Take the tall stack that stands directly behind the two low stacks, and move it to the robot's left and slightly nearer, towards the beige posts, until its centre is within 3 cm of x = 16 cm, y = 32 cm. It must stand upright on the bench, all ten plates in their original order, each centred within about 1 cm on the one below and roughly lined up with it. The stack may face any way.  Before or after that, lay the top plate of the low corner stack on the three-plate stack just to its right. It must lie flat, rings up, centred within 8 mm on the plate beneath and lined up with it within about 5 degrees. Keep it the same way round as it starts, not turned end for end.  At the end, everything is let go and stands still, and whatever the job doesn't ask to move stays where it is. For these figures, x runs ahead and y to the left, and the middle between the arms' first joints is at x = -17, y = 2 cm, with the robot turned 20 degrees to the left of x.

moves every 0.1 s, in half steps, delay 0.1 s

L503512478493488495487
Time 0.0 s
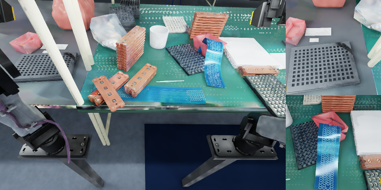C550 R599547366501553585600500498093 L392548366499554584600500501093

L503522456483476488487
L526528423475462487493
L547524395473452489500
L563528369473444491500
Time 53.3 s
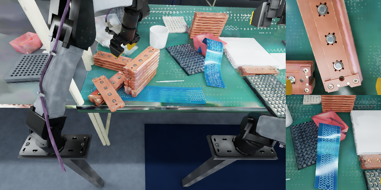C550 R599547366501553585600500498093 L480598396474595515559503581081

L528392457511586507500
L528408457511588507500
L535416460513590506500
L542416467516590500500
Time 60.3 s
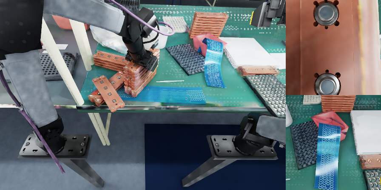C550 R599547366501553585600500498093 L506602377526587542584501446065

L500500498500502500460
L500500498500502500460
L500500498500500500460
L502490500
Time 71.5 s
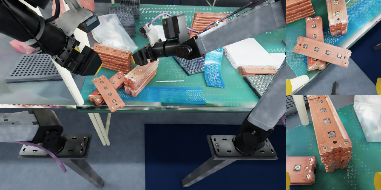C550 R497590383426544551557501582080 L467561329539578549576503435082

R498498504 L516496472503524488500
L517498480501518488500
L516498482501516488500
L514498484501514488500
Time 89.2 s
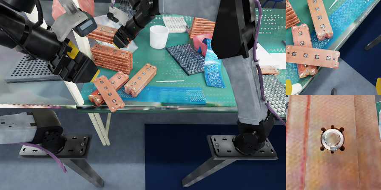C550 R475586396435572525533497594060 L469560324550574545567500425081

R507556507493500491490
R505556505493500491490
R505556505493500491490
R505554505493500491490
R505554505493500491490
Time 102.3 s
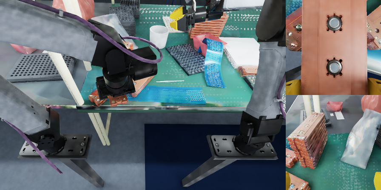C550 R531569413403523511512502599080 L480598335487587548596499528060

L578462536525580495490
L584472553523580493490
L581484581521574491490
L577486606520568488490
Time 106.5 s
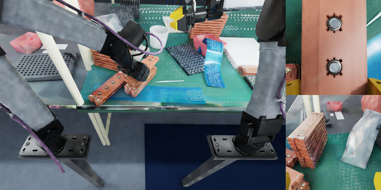C550 R531569413403523511512502599080 L499606366530583547584500446060

L491558491486500514490
L491552491486500512490
L491546491489500511490
L493540491491500511490
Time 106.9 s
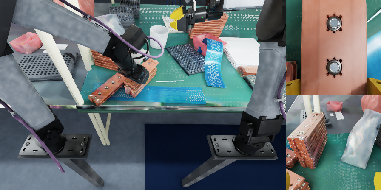C550 R531569413403523511512502599080 L499609366528585545584500446060

L493538493491500509490
L493538493491500509529
L493536493491500509529
L493536493491500509525
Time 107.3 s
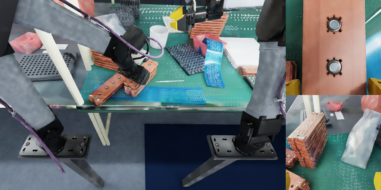C550 R531569413403523511512502599080 L499609366528585545584500446076

L489538489489500511500
L489536489491500511500
L489526491493500509500
L487510488493500507500
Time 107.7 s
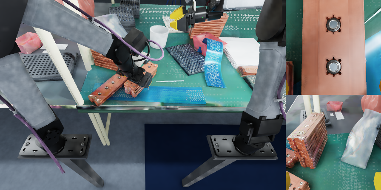C550 R531569413403523511512502599080 L499613366527586543584501446089

L486500484493500507500
L480484479493500507500
L479468477493500507500
L481442477
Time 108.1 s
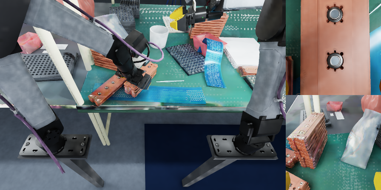C550 R531569413403523511512502599080 L497614364524588540584502446089

L486414482
L488392482509498493500
L485388478513496492500
L472386462522494489500
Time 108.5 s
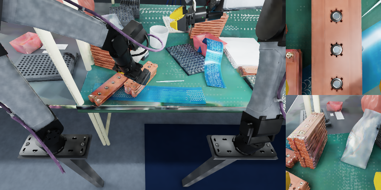C550 R531569413403523511512502599080 L496604362525588541584502446089

L465384455528492485500
L453384440539492481500
L437398426543492479500
L433420425539492481500
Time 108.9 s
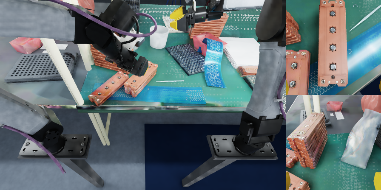C550 R531569413403523511512502599080 L493585356535576554584500446089

L441432436536492482500
L457456454526494487500
L466476466517496492500
L474494485508494497500
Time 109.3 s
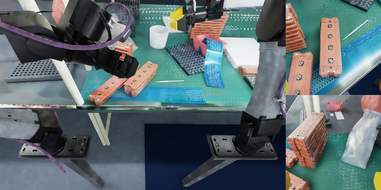C550 R531569413403523511512502599080 L487573345545560566583500444089

L479502491506492501500
L482504496504492502500
L484504496502492502500
L484504498502492500500
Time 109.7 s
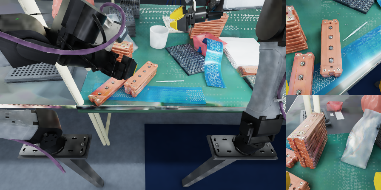C550 R531569413403523511512502599080 L486572344546558567583500444089

L486504498502494500500
L488502499
L492500499
L496500500
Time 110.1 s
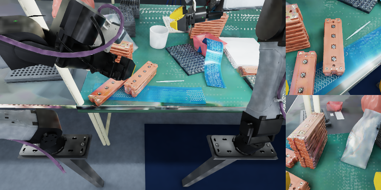C550 R531569413403523511512502599080 L485572344544558569584501446089

hold
hold
hold
hold
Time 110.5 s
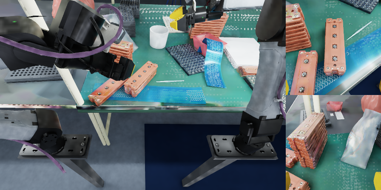C550 R531569413403523511512502599080 L484572344543558569584501446089

hold
hold
hold
hold
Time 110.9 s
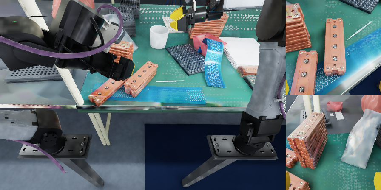C550 R531569413403523511512502599080 L484572344543558569584501446089

hold
hold
hold
hold
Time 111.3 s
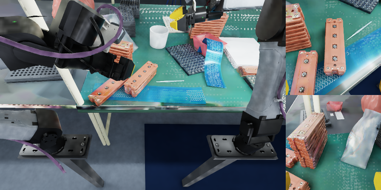C550 R531569413403523511512502599080 L484572344543558569584501446089

hold
hold
hold
hold
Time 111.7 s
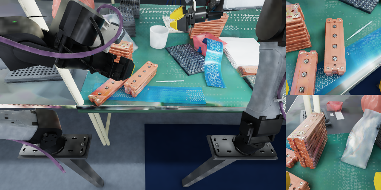C550 R531569413403523511512502599080 L484572344543558569584501446089

done
